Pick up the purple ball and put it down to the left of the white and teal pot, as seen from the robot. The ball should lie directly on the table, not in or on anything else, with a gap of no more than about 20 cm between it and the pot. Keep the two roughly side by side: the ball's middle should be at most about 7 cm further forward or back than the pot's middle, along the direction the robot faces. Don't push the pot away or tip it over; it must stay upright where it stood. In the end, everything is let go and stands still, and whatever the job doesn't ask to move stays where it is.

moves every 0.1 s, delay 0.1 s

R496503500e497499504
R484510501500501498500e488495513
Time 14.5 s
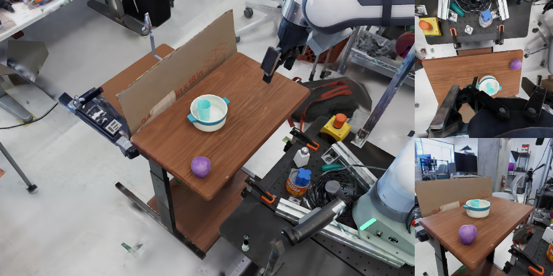C552 R543662427484599494430484430088e639576350

R466522500500501496500e474491528
R445537498501502494500e455488542
R426552495502502492500e435488554
R413566489503502490500e416492559
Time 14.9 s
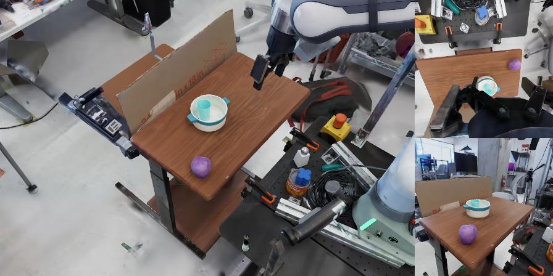C552 R535668425486599493430485431088e634574355

R407578480504502490500e402500557
R407586471505501490500e394509549
R414588464505500492500e395519538
R425583462504500493500e405525527
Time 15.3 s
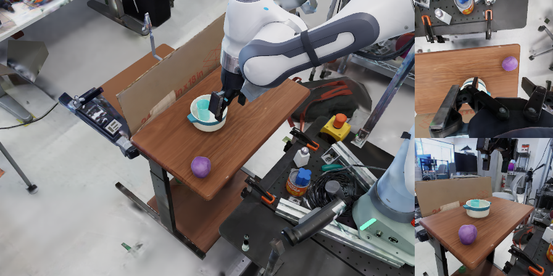C552 R511691416495600496429494430088e612574369

R440570466503500495500e421526517
R458549480503501497500e443522509
R473525496503502499500e467514505
R484508507503502500500
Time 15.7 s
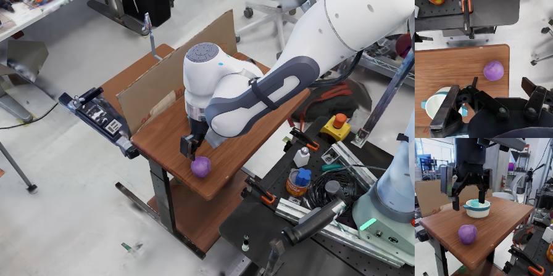C552 R496712402500600497429498429088e590579375

R490497511503502501500
R493495510503501501500
R495496507503501501500
R496497505
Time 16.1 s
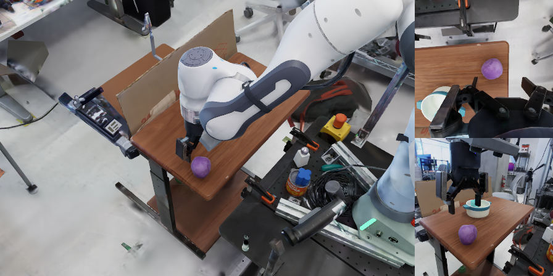C552 R494714403500600498429499430088e587581375

R497497504
R497498502
R498499501
hold
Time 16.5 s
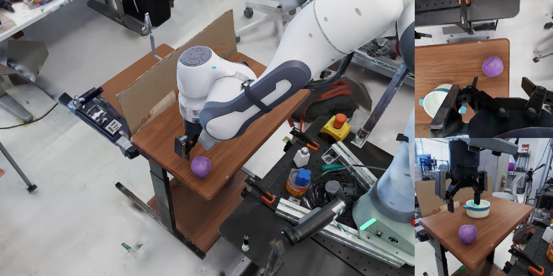C552 R493713405500600500428500430088e587581375

hold
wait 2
R503514501
R505527502
R506541502
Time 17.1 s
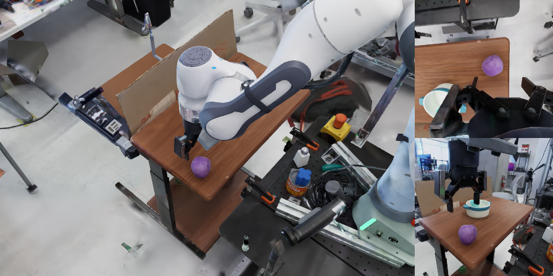C552 R492714405499600500428500430088e586581375

R507551501
R506553501
R504549500
R503543501
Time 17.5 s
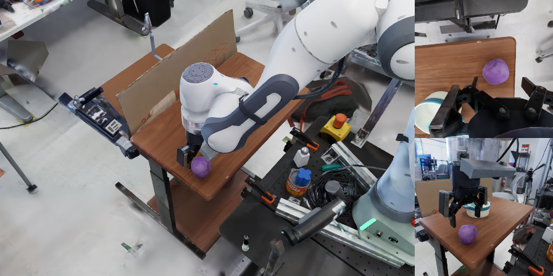C552 R494727405499600500428500431088e579585377

R502532501
R501523501
R500512501
R499506501
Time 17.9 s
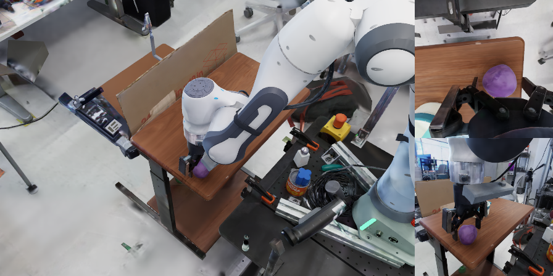C552 R495737405500600500428500431088e574589379

R499502501
R499501502
R499501501500500500460
R499501501500500500460
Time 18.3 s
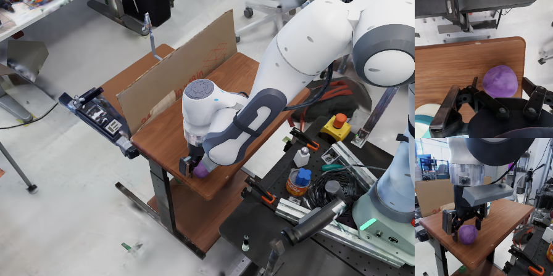C552 R494737405500600500428500430086e573590379

R499502501500500500460
R500502501500500500460
R500502501500500499460
R500502501500500499460
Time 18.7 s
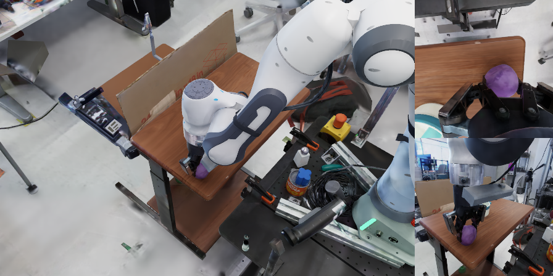C552 R494737405500600500428500430056e573590379

R500492501500500499460
R500481501499500499460
R496463504499500499460
R494445507
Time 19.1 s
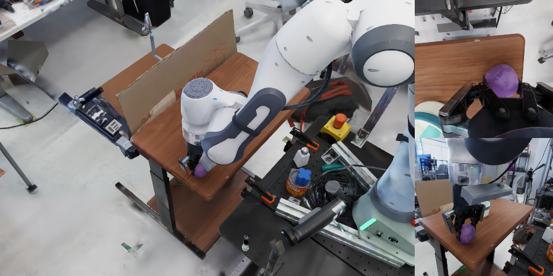C552 R493736406499600501428500430055e573589379

R497450505
R502463502
R507479499
R510491497
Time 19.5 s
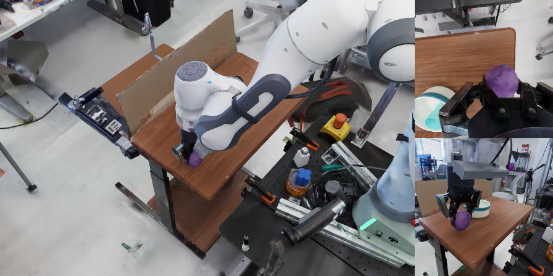C552 R489725408498600501428500431055e578586378

R510495497
R510495497
R508494497
R506494498
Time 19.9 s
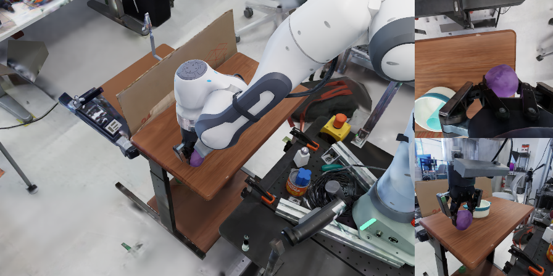C552 R491725408500600501428500431055e578586378

R504494497
R503496497
R502499497
R500501497
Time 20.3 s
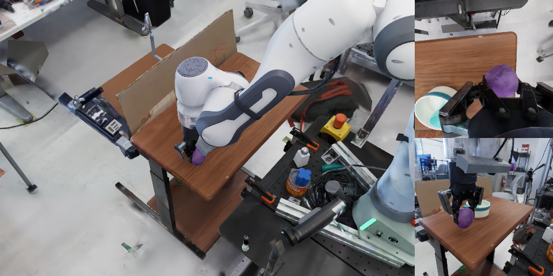C552 R492723408501600500428501430055e580585378

R499501498
R498501499
R498501499
R498501500
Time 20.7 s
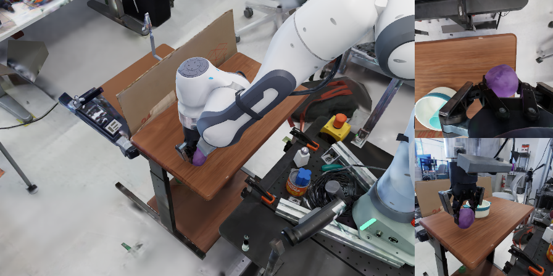C552 R492723407501600500429500430055e580585378

R498501500
hold
hold
hold
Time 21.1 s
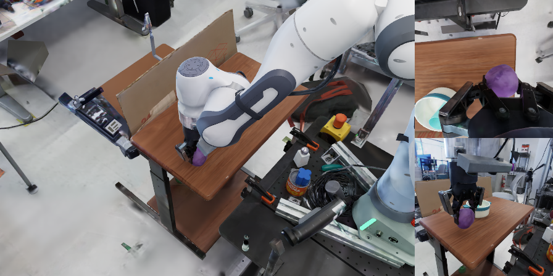C552 R492723407501600500428500430055e580585378

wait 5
R487499509
R476498518
R466500527
R461505532
R459509533
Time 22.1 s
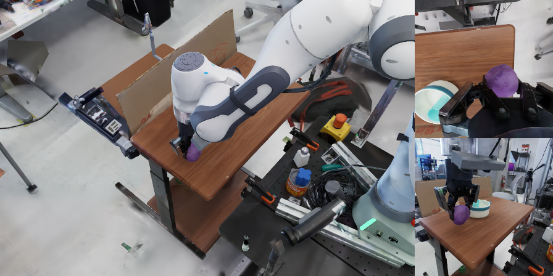C552 R487721412498600500428499430055e578587380

R468510525
R469519523
R470526522
R469531523
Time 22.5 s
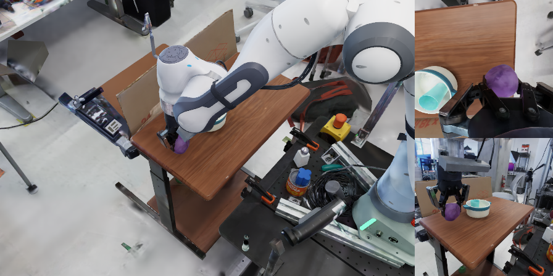C552 R478724419498600500428499430055e571593384

R474534520
R480535516
R487528510
R491521506
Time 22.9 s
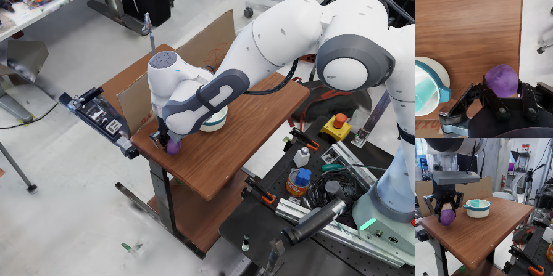C552 R472733424499600499428499430055e563601387

R493511504
R494504503
R495501503
R496501502
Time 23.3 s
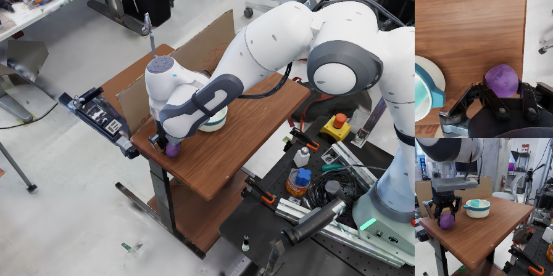C552 R470737425500600499428499430055e561604388

R498502502501500500533
R499502501501500499533
R500502501501500499533
R501501501501500499524
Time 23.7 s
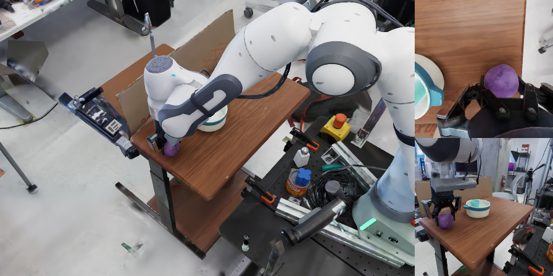C552 R470737425499600499428499430068e560605388

R501489500501500499515
R502476500501500499507
R502454499
R504435499
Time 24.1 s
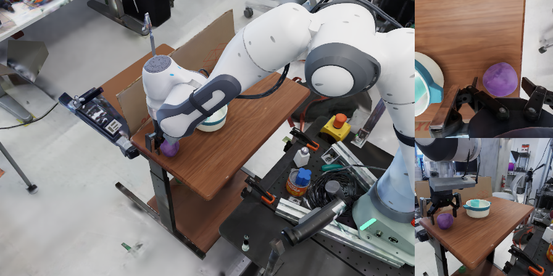C552 R469736426500600500428500430088e561604388

R506420499
R508414498
R510437498
R510464497
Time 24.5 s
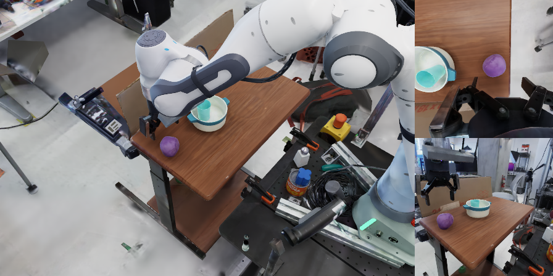C552 R467715426500600500428500430088e566597386

R510487498
R510501498
R510503499
R509502499
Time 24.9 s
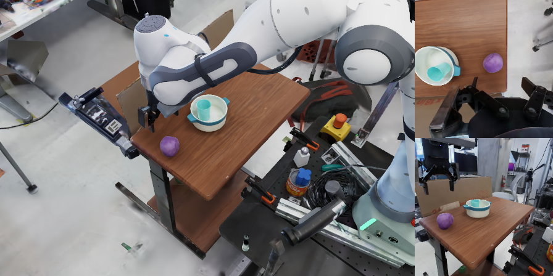C552 R468708426500600500428499430088e570594384

R507501499
R505499499
R503497500
R502496500
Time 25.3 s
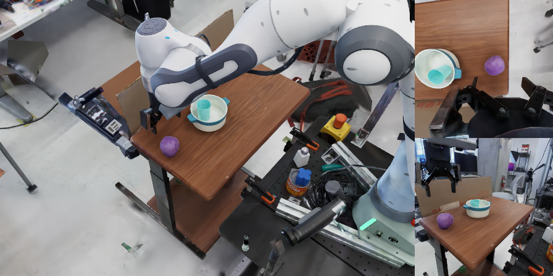C552 R469710425501600499428500430088e570594384

R502496501
R501497501
hold
hold
